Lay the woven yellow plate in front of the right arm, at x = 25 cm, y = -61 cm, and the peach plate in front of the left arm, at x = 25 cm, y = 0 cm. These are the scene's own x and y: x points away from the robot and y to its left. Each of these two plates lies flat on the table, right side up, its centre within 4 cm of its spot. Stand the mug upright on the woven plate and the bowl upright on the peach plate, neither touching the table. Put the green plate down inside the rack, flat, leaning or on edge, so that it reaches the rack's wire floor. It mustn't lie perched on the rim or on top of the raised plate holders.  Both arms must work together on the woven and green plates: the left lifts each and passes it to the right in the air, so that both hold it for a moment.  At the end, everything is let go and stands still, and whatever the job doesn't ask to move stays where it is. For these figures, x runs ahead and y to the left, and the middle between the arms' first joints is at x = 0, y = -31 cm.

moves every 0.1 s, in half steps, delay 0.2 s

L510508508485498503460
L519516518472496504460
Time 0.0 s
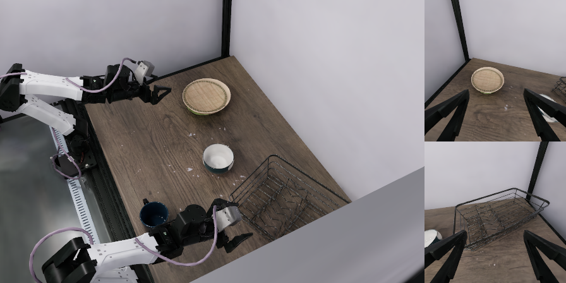C552 R522757383588527539538510408089 L456746510579529553559485420088

L527530535444486506460
L534524549423478500483
L529526552408468498489
L523534550400464496500
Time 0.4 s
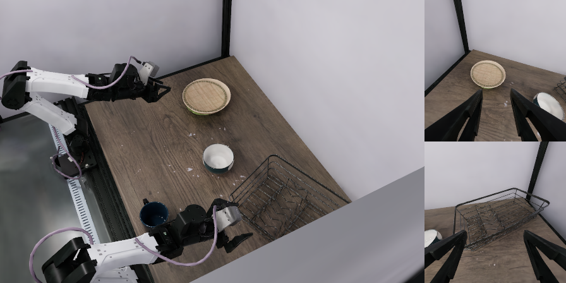C552 R522757383588527539538510408089 L459753515574544551565475428035

L511544543395458497500
L504546538394454498500
L497542533396448498500
L494536530399446499500
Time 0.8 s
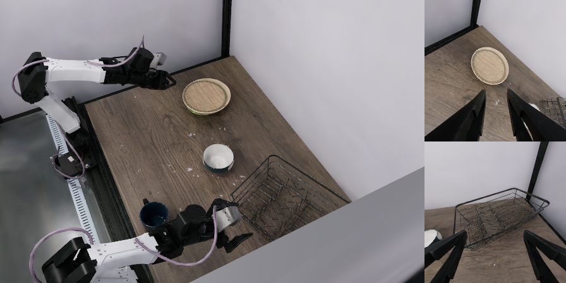C552 R522757383588527539538510408089 L461760525564566540577449462033

L491530523411448499500
L488524518420450498500
L495530510441462501500
L503538508458470501500
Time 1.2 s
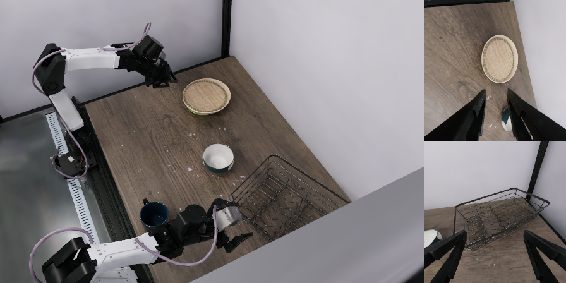C552 R522757383588527539538510408089 L460767531554581524582443508033

L512542507475482502500
L514540507487488502500
L513520508494494499500
L511506510
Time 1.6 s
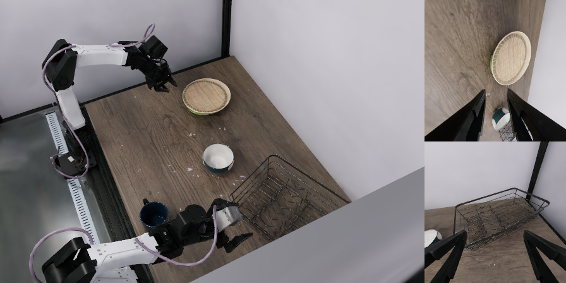C552 R522757383588527539538510408089 L460775531549586516582449527033

L508498505
L505498504
L504500502
L504500502
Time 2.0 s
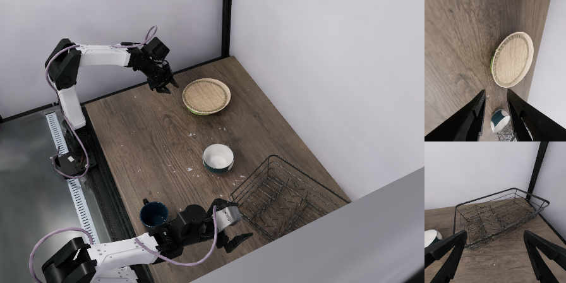C552 R522757383588527539538510408089 L461776532549586516581448528033

L504500502
hold
hold
hold
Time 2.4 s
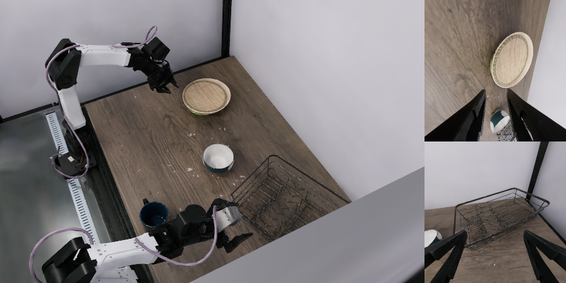C552 R522757383588527539538510408089 L461776532549586516581448528033

L501496502
L501496502
L509514506
L518532510
L530564514
L536588512
L536594508
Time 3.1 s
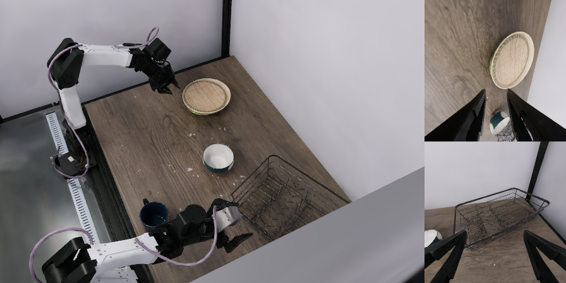C552 R522757383588527539538510408089 L464780534550585516581448529033

L531588504
L527562501
L524544501507502496500
L517534501507500496491
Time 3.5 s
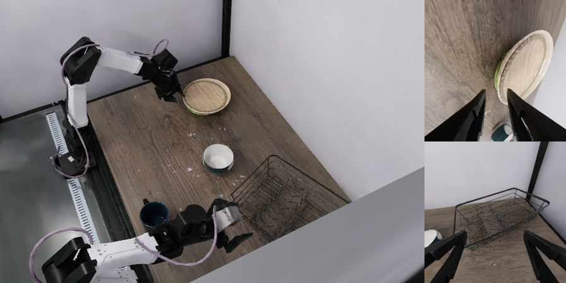C552 R522757383588527539538510408089 L467795535548586514581450530033

L512532500506500498491
L513524501504500499494
L516522502503500501500
L518520502503500501500
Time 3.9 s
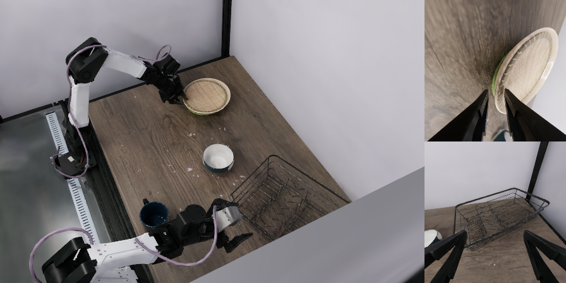C552 R522757383588527539538510408089 L471797537552584517579446529025

L520516506
L517508503
L513502501
L497504492502500506500
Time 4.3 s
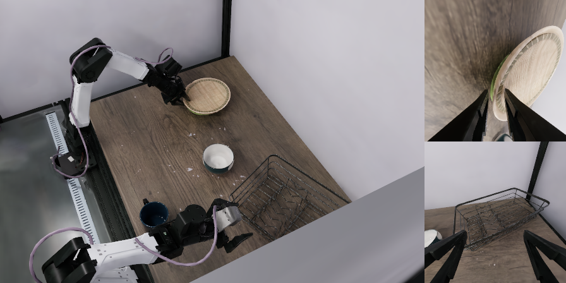C552 R522757383588527539538510408089 L473800538553583517578445529025

L487508484500500507500
L488500486500500507500
L490492485500500507500
L490494485500500507500
L490494485500500507500
L491492487500502507500
L491492487500502507500
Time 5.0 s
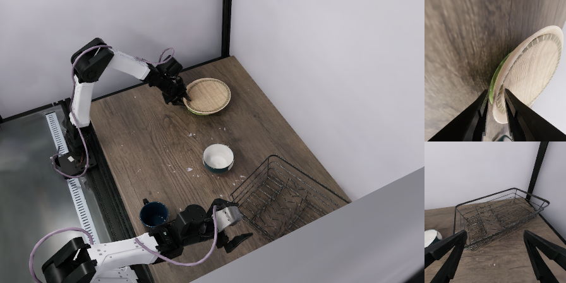C552 R522757383588527539538510408089 L473800538552584516578445529025

L491494487500502507500
L492492488500500507500
L495492492501500504476
L496494498499500503476
L497498502501500502488
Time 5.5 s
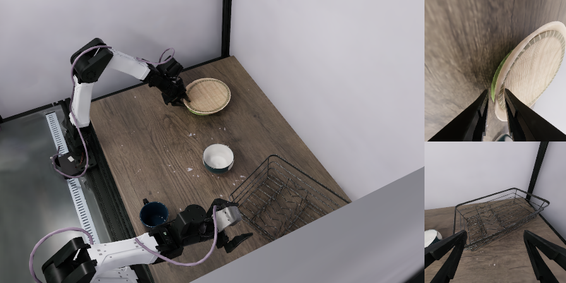C552 R522757383588527539538510408089 L472800536550585516580447529013

L495510503
L505504508
L507504507
L507480507
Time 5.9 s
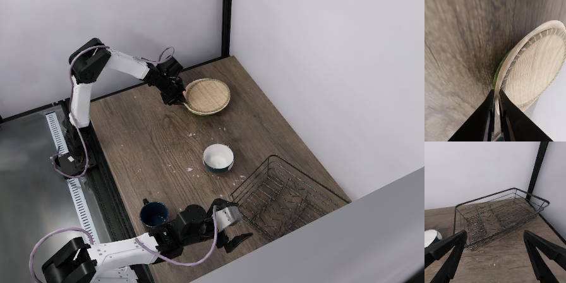C552 R522757383588527539538510408089 L471799535549586516581449529005

L509454506502504496496
L491414501504522499496
L475374498507538500496
L447350489513566498496
L432334480518586495496
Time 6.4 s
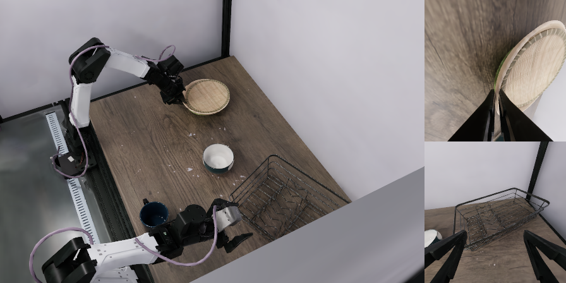C552 R522757383588527539538510408089 L470797534545588513584453527005

L423342467521604489496
L419360453520616487496
L419412445513620491496
L422454446504622495496
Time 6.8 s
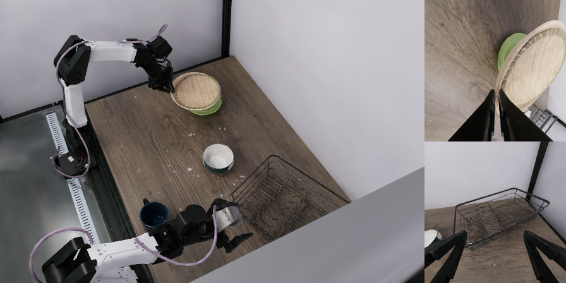C552 R522757383588527539538510408089 L456777533543590501590457489005

L427492454498620497496
L430514462493620497496
L429546475484620498496
L422566479477618501496
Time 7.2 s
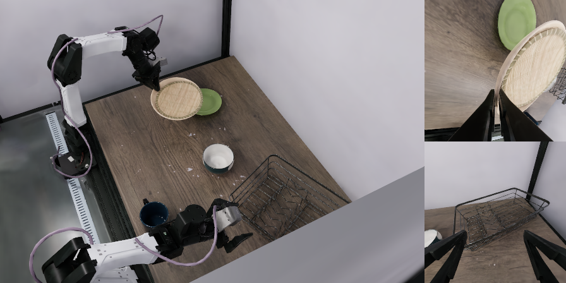C552 R522757383588527539538510408089 L443776529533593482574463443005

L426562479468610495496
L429552475465600490496
L445532471470582486496
L460518469475564483496
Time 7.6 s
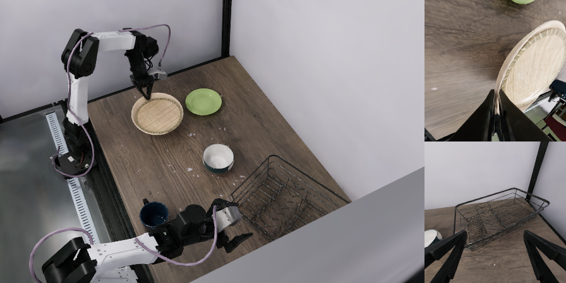C552 R522757383588527539538510408089 L433790530513590459539457418005

L476516470480542487496
L485522474482524490496
L488516474482510498496
L488508474483502499496
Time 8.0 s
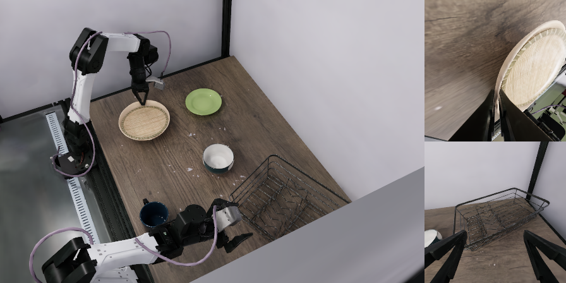C552 R522757383588527539538510408089 L429795529506588453513452413005

L487498473482498502496
L485492469482498502496
L484492468481496503496
L484490468481496503496
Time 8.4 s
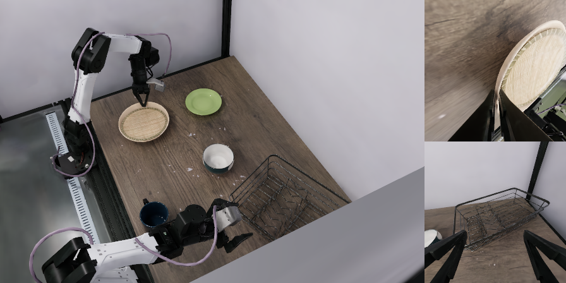C552 R522757383588527539538510408089 L430797530507588453509453412005

L485490469481496503496
L489490472482496502496
L494490476487496502496
L500492481490498499496
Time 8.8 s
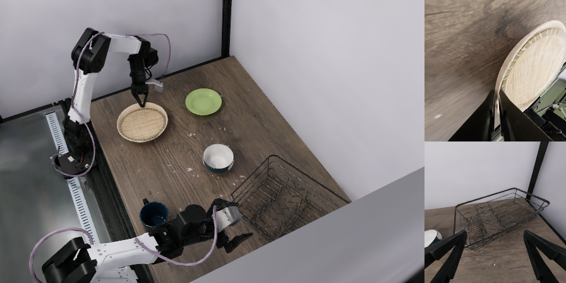C552 R522757383588527539538510408089 L428797528506587450510450414005

L502494489494498499496
L502496496
hold
hold
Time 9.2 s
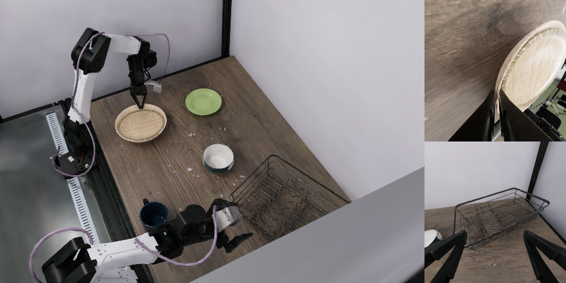C552 R522757383588527539538510408089 L427796526506584446511446417005

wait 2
L501520502
L501538502
L502548503
L505552508
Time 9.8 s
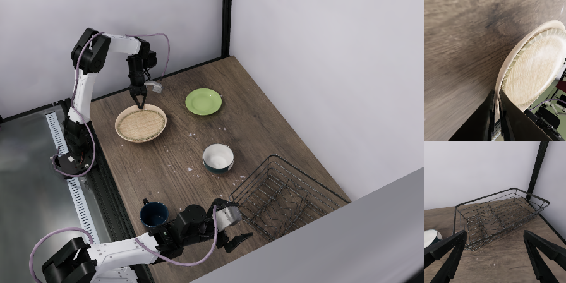C552 R522757383588527539538510408089 L427797525506583445512445417005

L509538513
L509524513506500498496
L509514513506500498496
L507510510
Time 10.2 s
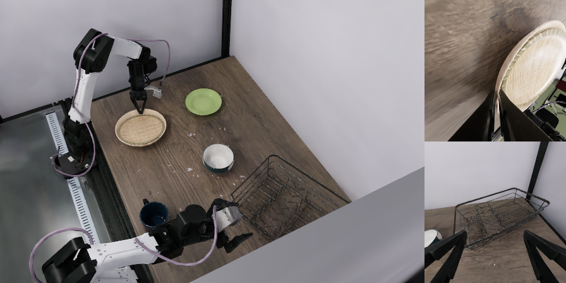C552 R522757383588527539538510408089 L427802525506583445512444418005

L507508510504500499514
L505508508504500499514
L505508508504500499513
L502510511
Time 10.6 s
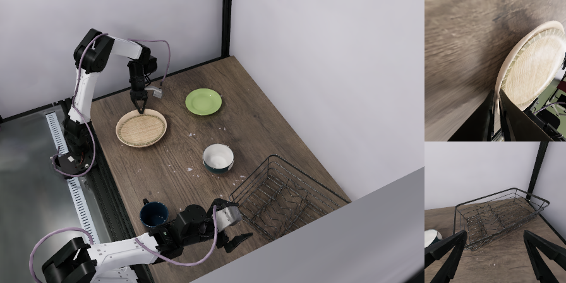C552 R522757383588527539538510408089 L427802525507583444512444418017

L502510511506502501500
L502510511506502501500
L506472524511502498500
L511434538516502495500
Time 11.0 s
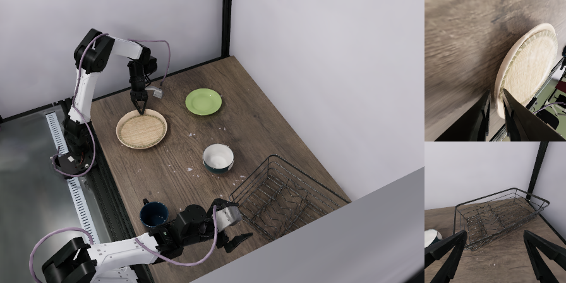C552 R522757383588527539538510408089 L427803524507583444512444418018

L507414541518502495500
L499404532518500498500
L488426508529502505500
L486452493543504510500
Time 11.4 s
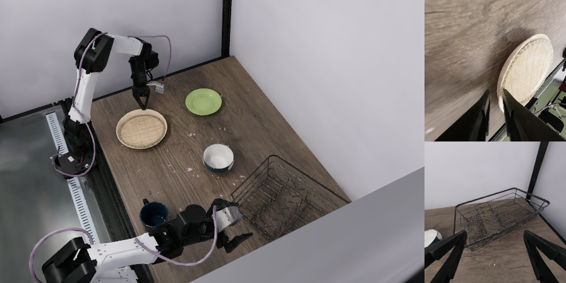C552 R522757383588527539538510408089 L430798529509585448511447416018

L488468493567504511500
L496478498589506511500
L504484517605504508500
L510484537615500504500
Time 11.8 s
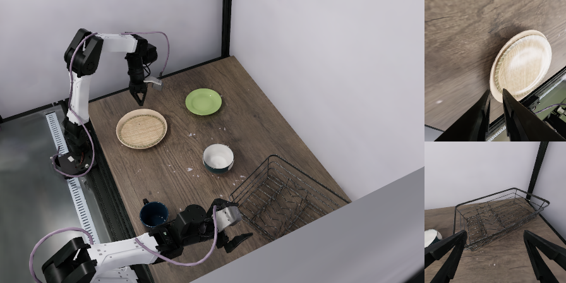C552 R522757383588527539538510408089 L428792526504593463510463408018

L513488549618496502500
L516490557621492500500
L518488557619492496491
L519482559620490493491
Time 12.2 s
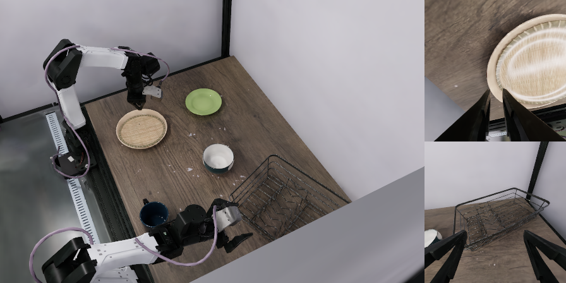C552 R522757383588527539538510408089 L428792522498599514502514401018

L519476559606490490494
L519474555596490490500
L515480545575488487500
L513490535559490488500
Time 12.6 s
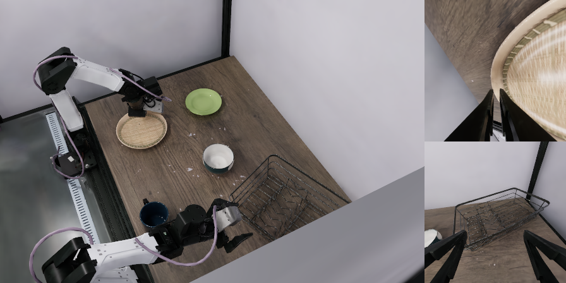C552 R522757383588527539538510408089 L428795524496584554496554416009

L510504527540490488500
L509512521531492489500
L512516514520494487500
L514520507513496487500
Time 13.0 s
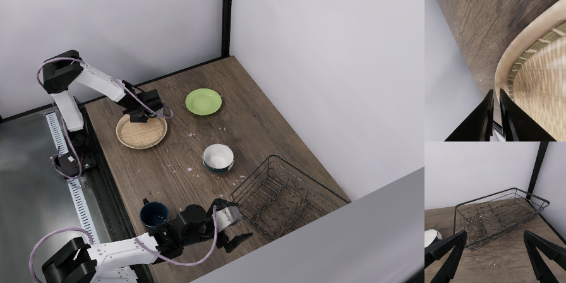C552 R522757383588527539538510408089 L428797525495574567498567426009

L511514510510496489500
L504510514509494492500
L502510511507494493500
L502514506506496494500
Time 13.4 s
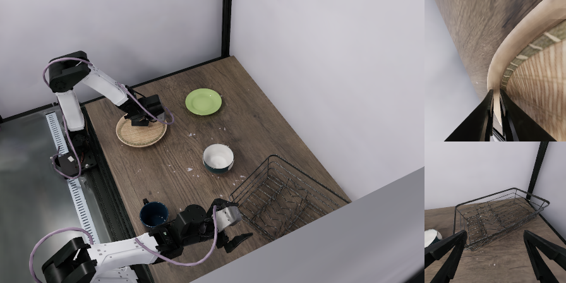C552 R522757383588527539538510408089 L429802525496573569499569427008

L501512504504496495500
L499510503
L497508502
L497508502
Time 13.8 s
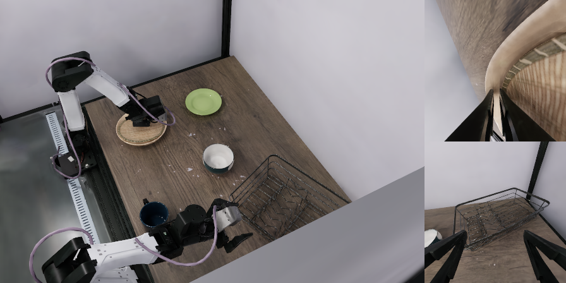C552 R522757383588527539538510408089 L430802526496572569500570428008

L497508502
L497508502
L497506502
L497506502
L505496508491498494492
L515486512478498493492
L515486512464500492500
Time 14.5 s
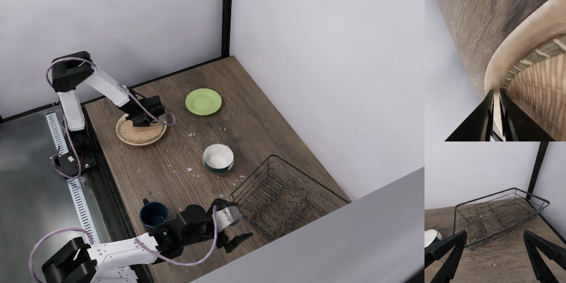C552 R522757383588527539538510408089 L430803526496572569501569428002

L514482510452500493500
L511482502449504491500
L508482495447506489500
L508488490454506492516
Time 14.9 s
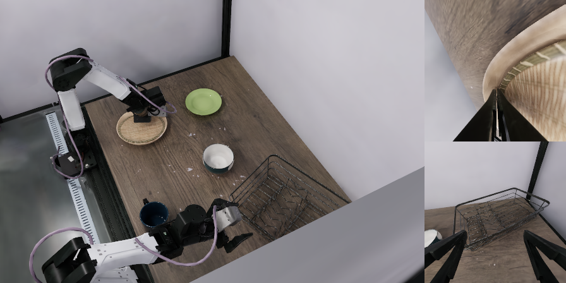C552 R522758383588527539538510408089 L430803527496585552504552415000

L506494487462506496516
L506498487470506498515
L502502489476506499500
L503502491477504498500
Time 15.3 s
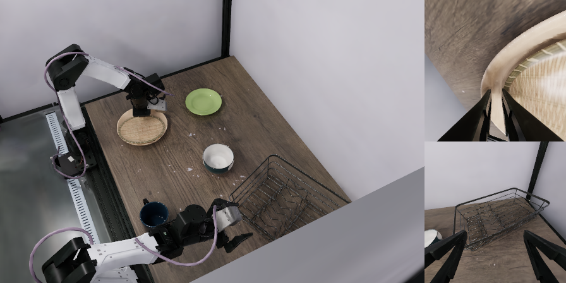C552 R522758383588527539538510408089 L431802526498594534505534406016

L502500489477504498500
L506492480479502497519
L509486473481502496519
L508488476485502495513
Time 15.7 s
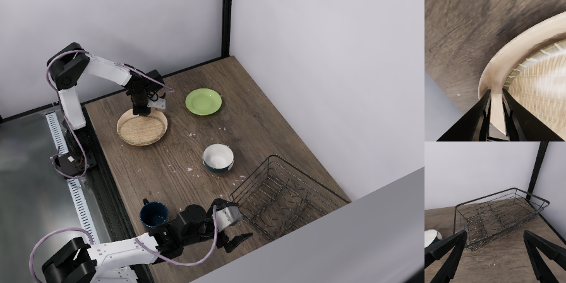C552 R522758383588527539538510408089 L431802525499597525505525403023

L507488486492502495500
L507460500
L508430509503502493500
L506394506509502496500
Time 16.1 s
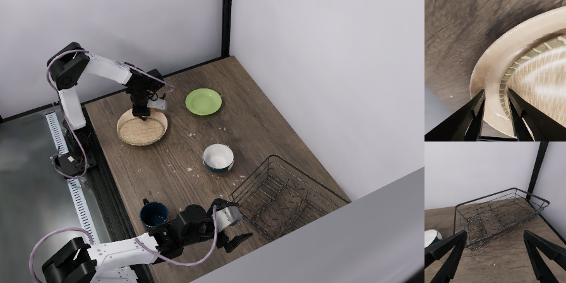C552 R522758383588527539538510408089 L430802521499598518504518402035

L506368501518500498500
L501364461538502504500
L492374419558500512500
L485394381578504509500
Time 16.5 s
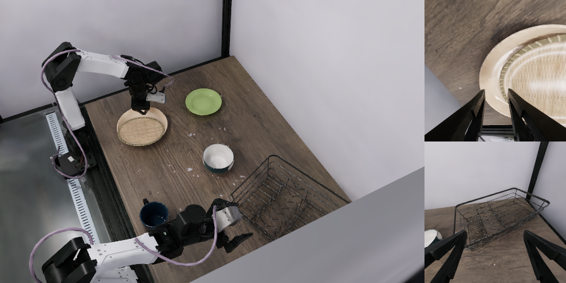C552 R522758383588527539538510408089 L432788520501598521504521402035

L476400379591500500500
L482436385592498490500
L489468388587496486500
L489506388582496482500
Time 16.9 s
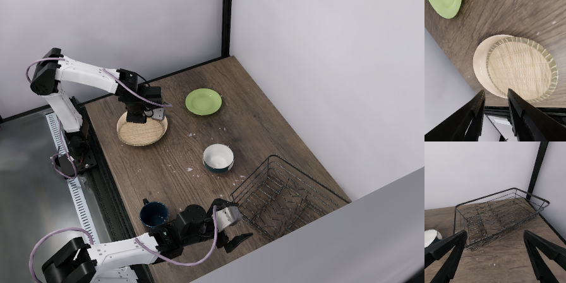C552 R522758383588527539538510408089 L432777494500587550487550414035

L487524384576500477500
L480518396567506463500
L477508410557510456500
L480508455542508458500
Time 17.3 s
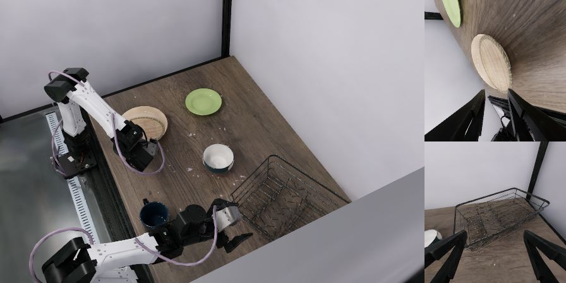C552 R522758383588527539538510408089 L428785472503563578478576439035

L487516492532504465500
L503518527519502474500
L513518546514502481500
L520510535507506486500
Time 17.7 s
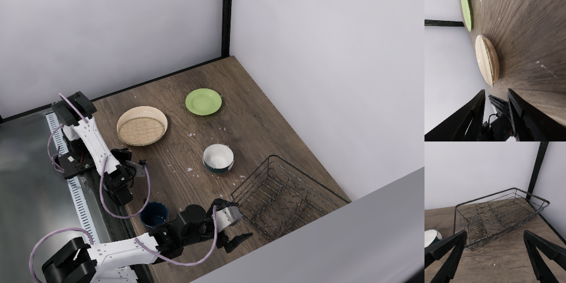C552 R522758383588527539538510408089 L423790466512548587487588454035

L523502521504506488500
L521494510505508490500
L517492508506508491500
L514490510507508493500
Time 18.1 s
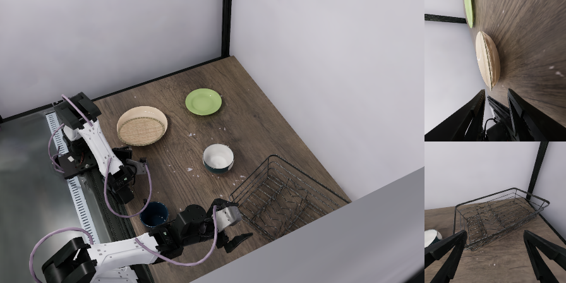C552 R522758383588527539538510408089 L423792469513547587490588454035

L514490510507508493500
L511490510507506496500
L509492506505504497500
L505494504
